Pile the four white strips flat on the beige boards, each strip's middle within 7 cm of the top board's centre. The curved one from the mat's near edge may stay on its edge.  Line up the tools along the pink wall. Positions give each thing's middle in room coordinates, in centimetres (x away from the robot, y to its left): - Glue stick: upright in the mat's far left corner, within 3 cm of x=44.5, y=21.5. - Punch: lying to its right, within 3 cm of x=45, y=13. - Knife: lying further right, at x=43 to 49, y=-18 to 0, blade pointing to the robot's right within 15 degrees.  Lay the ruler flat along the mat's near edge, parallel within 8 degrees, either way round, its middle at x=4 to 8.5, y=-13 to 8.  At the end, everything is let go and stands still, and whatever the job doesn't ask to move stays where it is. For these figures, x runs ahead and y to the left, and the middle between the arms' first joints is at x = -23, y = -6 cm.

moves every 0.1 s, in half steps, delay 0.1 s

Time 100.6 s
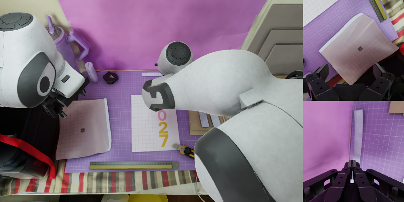C562 R518681385496587548509548413001e543561269 L440649326500600500449500414085e432525225

R507516531502508502499
R503508524502506502499
R498508519
R497510513
R497512507
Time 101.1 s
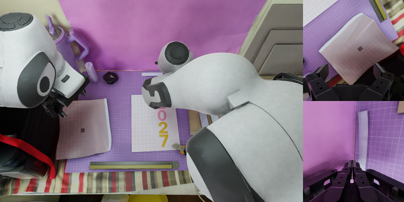C562 R519682389497587550505550414001e542565271 L440649326500600500449500414085e432525225

R498510502
R500504502
hold
R502496500
R504496497
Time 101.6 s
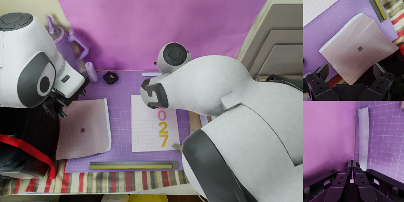C562 R519684390498586550504550414001e540567272 L440649326500600500449500414085e432525225

R501498496
R501498496
R501498496
R501498496
R501498496
R501498496
R502506498
R502514500
R503520504
